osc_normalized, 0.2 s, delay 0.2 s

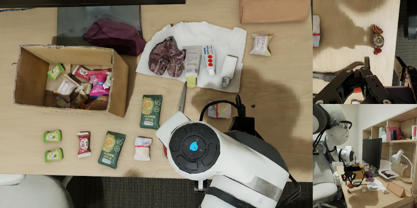R 473 141 74, -5 -1 -100, -99 17 5, 44. Camera 469 132 868, 19 12 -97, -14 -98 -15

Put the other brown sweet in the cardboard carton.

[-0.027, -0.037, -0.023, 0.003, -0.004, 0.001, 0.01]
